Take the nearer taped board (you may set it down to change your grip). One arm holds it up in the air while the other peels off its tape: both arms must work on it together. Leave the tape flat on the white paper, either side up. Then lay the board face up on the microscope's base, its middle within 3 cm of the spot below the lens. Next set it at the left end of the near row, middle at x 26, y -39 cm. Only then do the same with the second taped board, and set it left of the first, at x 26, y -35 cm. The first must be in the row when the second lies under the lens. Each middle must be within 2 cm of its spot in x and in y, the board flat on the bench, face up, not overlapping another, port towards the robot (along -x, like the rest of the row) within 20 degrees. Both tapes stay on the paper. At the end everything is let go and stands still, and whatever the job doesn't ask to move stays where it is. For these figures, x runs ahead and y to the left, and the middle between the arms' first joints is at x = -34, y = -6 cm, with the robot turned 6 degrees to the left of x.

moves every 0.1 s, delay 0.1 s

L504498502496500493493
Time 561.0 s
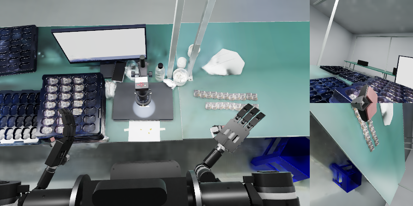C570 R608800324497535593600501503117e614794217 L366804315497564577503577436122e312766205

L507497504493501485493
L508496504492501483500
L508495504492500484500e506500484
L508495504492500484500e508501482
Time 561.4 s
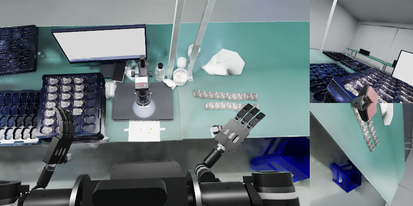C570 R608800324497535593600501503117e614794217 L370803317513570570518568429115e311765205

L507496503491500484500
L508496504492501484500
L508495504492500484500
L507495504492500484495e502499494
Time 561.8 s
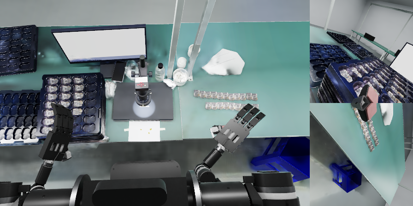C570 R608800324497535593600501503117e614794217 L373801319532573561533552421115e313765201

L508495504492501483495
L507496504492500484500
L507496504492500484500
L508496504492501484500
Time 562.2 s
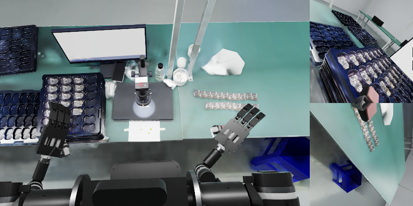C570 R608800324497535593600501503117e614794217 L377800321551569552544531416110e313764200

L508495505492501484500e503500495
L507495505492500484495e505502494
L507496504492500484495
L508496504492501484500
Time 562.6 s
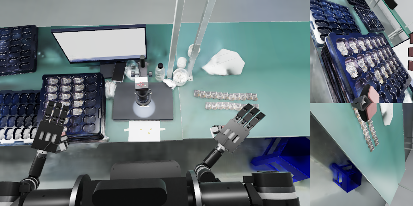C570 R608800324497535593600501503117e614794217 L381798323568559544548509413105e314764199

L507496504492500484500
L508495505492500484500e500500502
L508495505492501484500e501501503
L507496505492500483500
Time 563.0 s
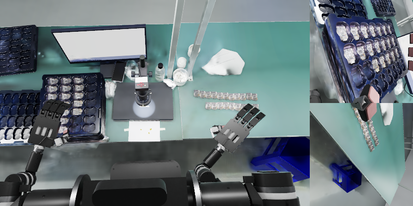C570 R608800324497535593600501503117e614794217 L385796324582544537547486413105e313763202

L507496505492500483500
L508496505492501484495
L507496505492501485495
L507496505492500484500
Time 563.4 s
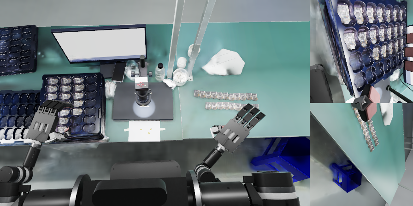C570 R608800324497535593600501503117e614794217 L388795326592525532539464415099e311762205

L507496505492500484500e501502504
L507496505492501484500
L508496505492500483500
L507496505492500484496
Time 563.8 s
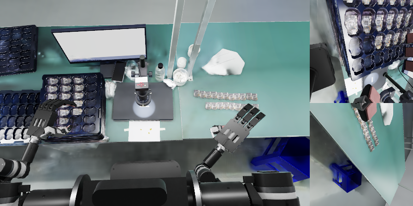C570 R608800324497535593600501503117e614794217 L392793328596504529526445421099e310762208

L508496504492501484500
L507496505492501484500
L507497505492500484500
L508497505492500484500
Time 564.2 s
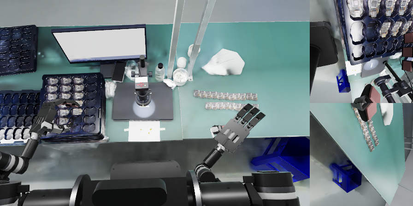C570 R608800324497535593600501503117e614794217 L395791330594483529510432428095e309763211

L509496505492501484500
L508496505492501484496
L507497504492500485500
L504498503495500491500
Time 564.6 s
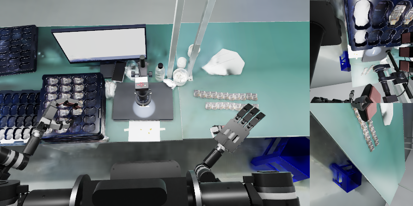C570 R608800324497535593600501503117e614794217 L399790332587463532490423437090e309764215

L501503501
L499507501
L500507500
L500506500
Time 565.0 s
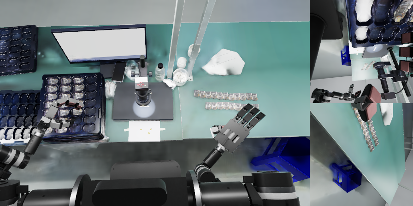C570 R608800324497535593600501503117e614794217 L400791332585459533486422439090e310765216

L500506500
L500505500
L500505500
L500504500
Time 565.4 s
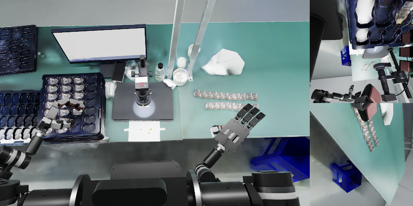C570 R608800324497535593600501503117e614794217 L400793332585459533486422439090e311766215

L500504500
L500504500
L500503500
L500502500
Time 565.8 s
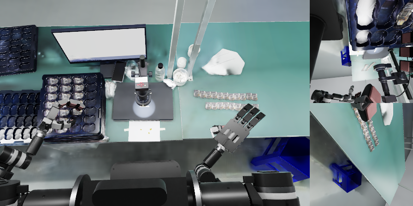C570 R608800324497535593600501503117e614794217 L400795332585459533486422439090e312767215

L500503500
L500503500
L500502500
L500502500
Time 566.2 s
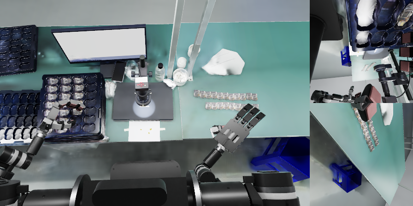C570 R608800324497535593600501503117e614794217 L400796332585459533486422439090e312767215

L500503500
L500503500
L500503500
L500502500
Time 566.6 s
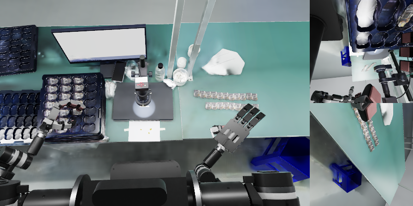C570 R608800324497535593600501503117e614794217 L400797332585459533486422439090e313768214

L500502500
L500502500
hold
hold
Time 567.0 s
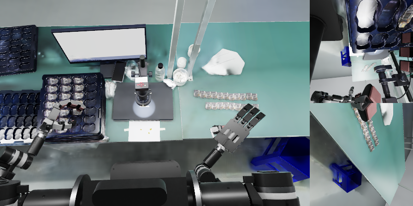C570 R608800324497535593600501503117e614794217 L400798332585459533486422439090e313768214

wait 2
L500503500
L500504500
L500504500
L500504501
L500504501
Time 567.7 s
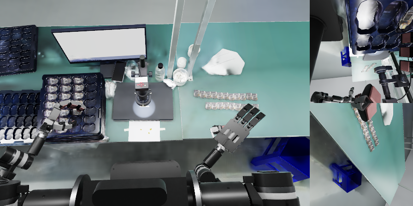C570 R608800324497535593600501503117e614794217 L400799332585459533486422439090e314769214

L500503500
L500502500
L500502500
L500503500
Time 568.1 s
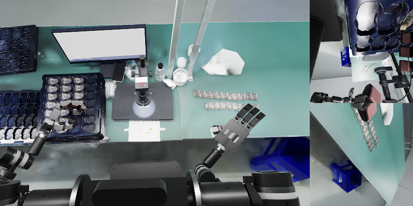C570 R608800324497535593600501503117e614794217 L400800333585459533486422439090e315770214

L500503500
L501502500
L501502500
L500502500
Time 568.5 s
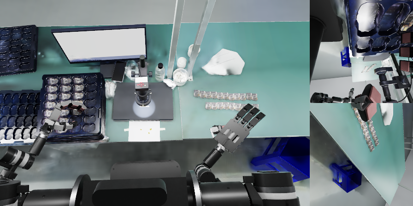C570 R608800324497535593600501503117e614794217 L400801333585459533486422439090e315770214

L500503500
L500503500
L500502500
L500502500
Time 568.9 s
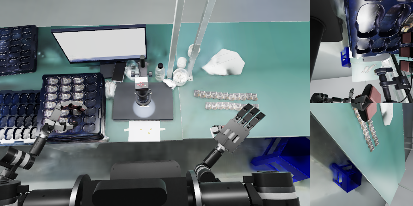C570 R608800324497535593600501503117e614794217 L400802333585459533486422439090e316771214

hold
hold
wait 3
L499502500
L499503500
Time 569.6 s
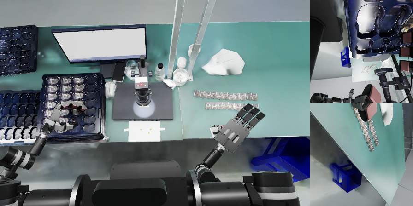C570 R608800324497535593600501503117e614794217 L400803333585459533486422439090e316771214

L500502500
L499502500
L499502500
L499502500
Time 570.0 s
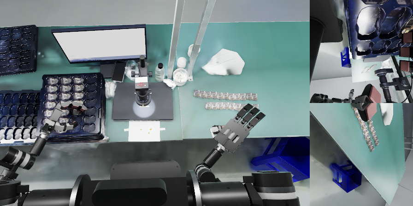C570 R608800324497535593600501503117e614794217 L399804333585459533486422439090e317771213

hold
L498501500
L498501500
L498501500
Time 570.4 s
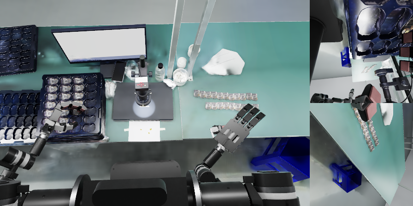C570 R608800324497535593600501503117e614794217 L399804333585458533486422439090e317771213

L497501500
L498501500
L498501500
L497501500
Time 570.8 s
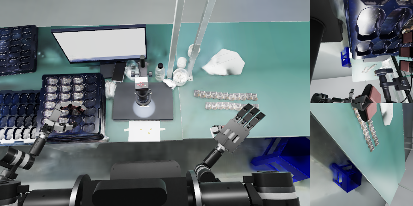C570 R608800324497535593600501503117e614794217 L399804332585458532485422439090e316771213

L497501500
L497501500
L497501500
L497501500
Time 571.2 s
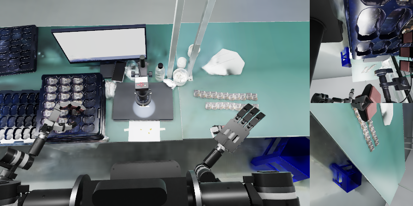C570 R608800324497535593600501503117e614794217 L398804332585458532485423439090e316771213

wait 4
L499500500
hold
L498500500
L498500500
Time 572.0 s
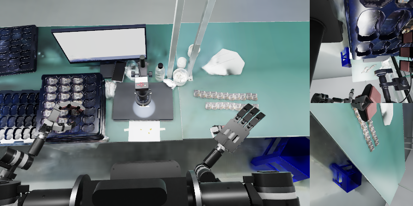C570 R608800324497535593600501503117e614794217 L397804332585458533486422439090e316770213

L498500500
hold
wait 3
L498500500
L498500500
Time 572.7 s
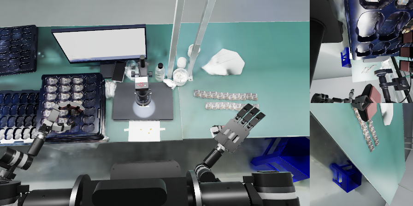C570 R608800324497535593600501503117e614794217 L396804332585459533486422439090e315770213

L498500500
L498500500
L497501500
L497501500
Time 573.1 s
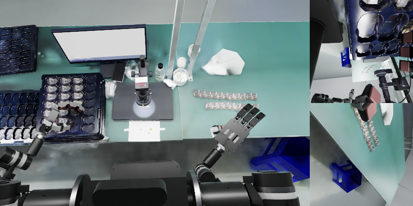C570 R608800324497535593600501503117e614794217 L396804332585459533486422439090e315769212

hold
hold
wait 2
L500494500
L501488501501500501500
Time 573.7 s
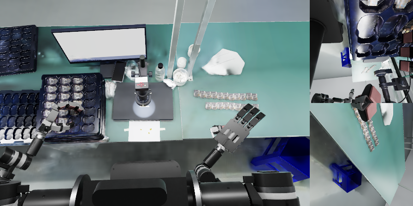C570 R608800324497535593600501503117e614794217 L395804332585459533486422439090e315769212

L501491501
L500491500
L500487500
L500485500
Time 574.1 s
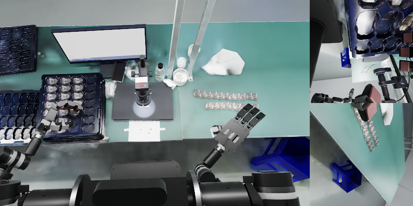C570 R608800324497535593600501503117e614794217 L395800332585459532487423438090e313767213

L499486500
L499486500
L500488500
L496496502504504505500
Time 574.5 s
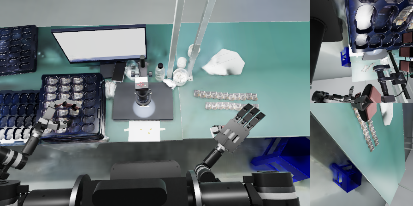C570 R608800324497535593600501503117e614794217 L395794332585459532487423438090e309764214

L492502504509508510500
L490503506511509512500
L491503506510509511500
L491503506510509511505
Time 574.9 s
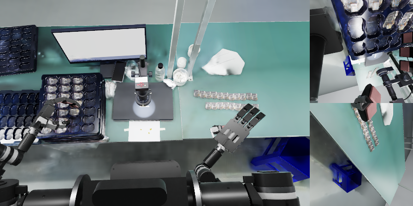C570 R608800324497535593600501503117e614794217 L392795333594470518490429430090e306760218

L491503506511509512505
L491503506511508511500
L491503506510508511500
L491503506510509511500
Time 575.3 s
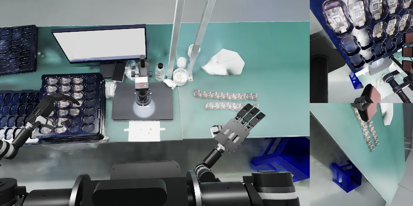C570 R608800324497535593600501503117e614794217 L388796335599486501492439421095e303758223

L490503507510509511500
L491503506510508511506
L491502506510509511506
L491503506510509511500
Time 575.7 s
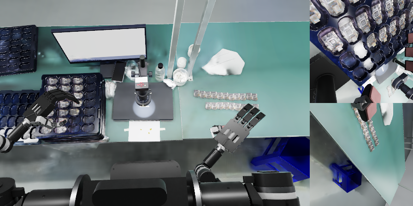C570 R608800324497535593600501503117e614794217 L384798337599504486490450414100e302757228

L491503506511508512500
L492502505510509511500
L492502506510509511500
L491503507511508511505
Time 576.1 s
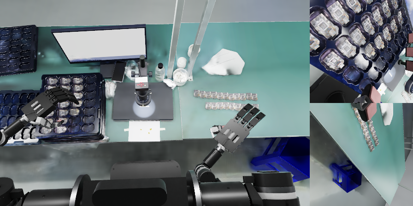C570 R608800324497535593600501503117e614794217 L380800339593526475486461409100e302757233

L492503505510509510505
L492503505509509511500
L491502506510508511500
L492502506510508511500
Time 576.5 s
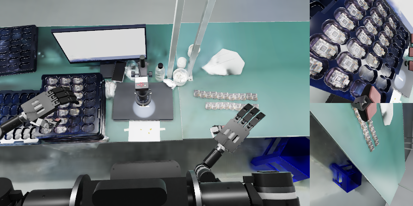C570 R608800324497535593600501503117e614794217 L376802341583546468480472406105e302756237

L492503506510509511500
L492503506510509511506
L492502505510508511506
L492502505510509511500
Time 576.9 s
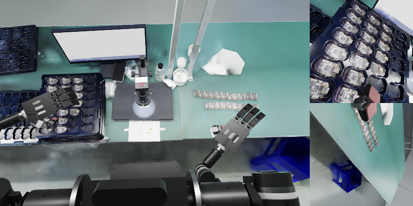C570 R608800324497535593600501503117e614794217 L372803344569565467471482406110e302756241

L492503505510509511500
L492503506510509511500
L492503505510509511500
L492503505510509511505
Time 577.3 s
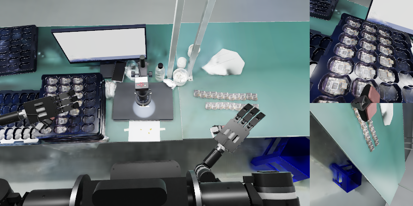C570 R608800324497535593600501503117e614794217 L368805346551581469460490409110e302755245

L492503505510509511505
L492503505510508511500
L493503504509508510500
L496501503505505506500
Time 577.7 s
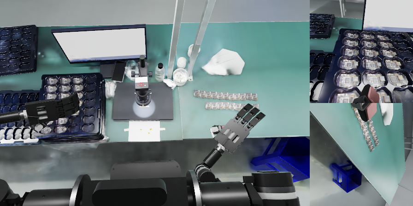C570 R608800324497535593600501503117e614794217 L365807347532592477450496414115e302754247

L499503501
L500506500
L500507500
L500506500
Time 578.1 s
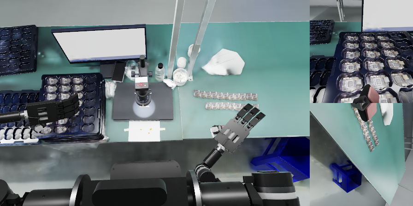C570 R608800324497535593600501503117e614794217 L364808348528594479447496415115e302754248

L500506499
L501505499
L501505500
L500504500
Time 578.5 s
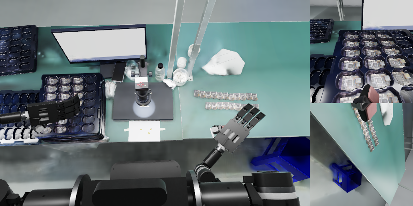C570 R608800324497535593600501503117e614794217 L364811348528594479447496415115e303755248

L500504500
L501504500
L501503499
L500502500
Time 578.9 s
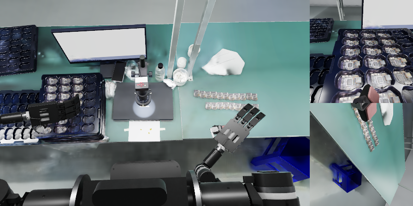C570 R608800324497535593600501503117e614794217 L364812348528594479447496415115e303756248

L500502500
L500502500
L500503500
L501503500
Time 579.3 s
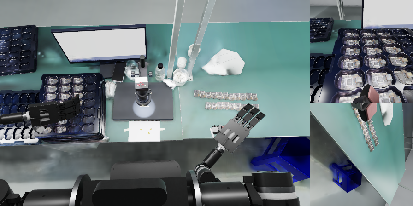C570 R608800324497535593600501503117e614794217 L364813348528594479447496415115e303756248

L501502499
L500502499
L500502500
L500502500
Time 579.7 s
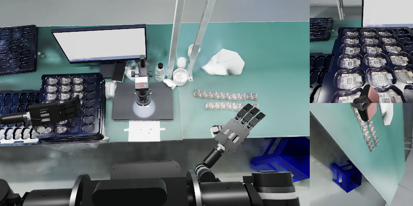C570 R608800324497535593600501503117e614794217 L364814348528594479447496415115e304756248

L501502500
L501502500
hold
hold
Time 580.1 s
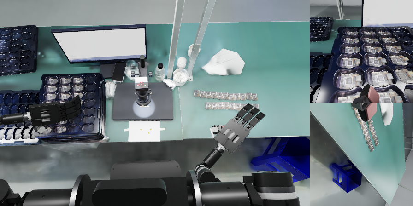C570 R608800324497535593600501503117e614794217 L364815348528594479447496415115e304757248

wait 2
L501503499
L501505499
L501505500
L502504500
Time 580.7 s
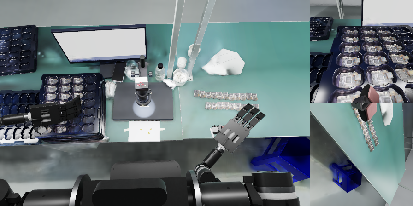C570 R608800324497535593600501503117e614794217 L364817348528594479447496415115e304757248

L502504500
L501504500
L501503499
L501503499
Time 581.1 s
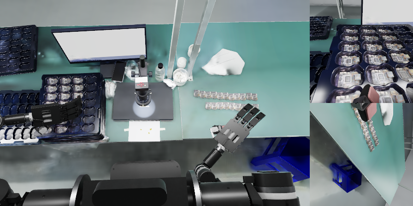C570 R608800324497535593600501503117e614794217 L365818348528594479447496415115e305758248

L500503500
L500503500
L500502500
L500502500
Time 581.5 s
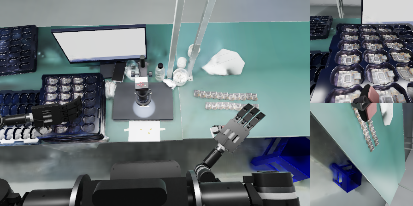C570 R608800324497535593600501503117e614794217 L365819348528594479447496415115e305758248

L500502500
L500502499
L500503499
L500503500
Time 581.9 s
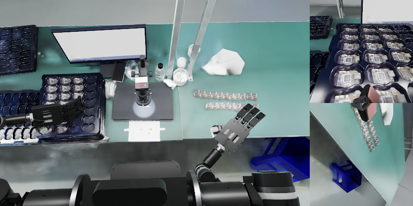C570 R608800324497535593600501503117e614794217 L365820348528594479447497415115e305758248

hold
L500502499
L500503499
L500503499
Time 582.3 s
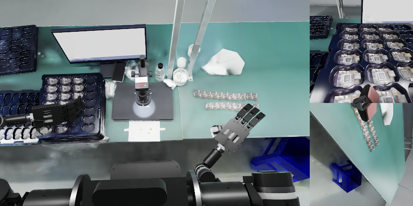C570 R608800324497535593600501503117e614794217 L365820348528594479447497415115e305758249

L500503499
L500503499
L500502499
L500502499
